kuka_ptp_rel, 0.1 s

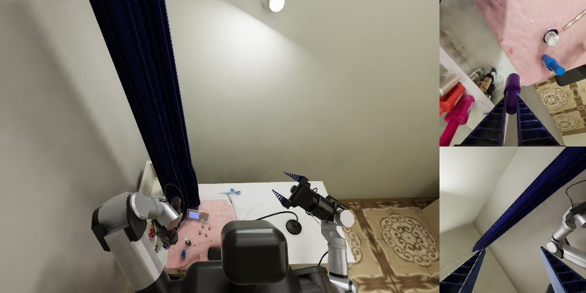R joints -12 -34 -25 -105 -141 65 -22, 383 -204 437, 44 81 38, -55 58 -60, 84. L joints 34 161 15 -126 118 33 73, 273 304 126, -3 14 -99, -52 -85 -10, 16. Camera -96 56 1184, 68 -2 -73, -5 -100 -1

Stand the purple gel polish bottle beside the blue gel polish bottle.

R: GRIP(84.9)
L: PTP_REL {A1 1.99, A2 1.28, A3 1.12, A4 -0.08, A5 -0.92, A6 -1.20, A7 1.70}
L: GRIP(1.5)
